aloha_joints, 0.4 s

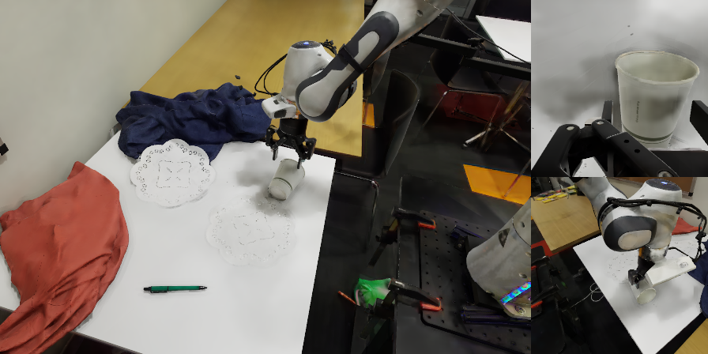R joints -46 42 18 -115 -19 151 -98, 517 -253 93, -1 7 -100, -99 15 2, 74. Camera 409 514 747, 16 -71 -68, -95 -29 9
[-0.812, 0.738, 0.321, -2.005, -0.331, 2.643, -1.711, 0.84]

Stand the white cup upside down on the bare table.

[-0.303, 0.650, -0.066, -2.099, -0.693, 2.682, -1.142, 0.83]
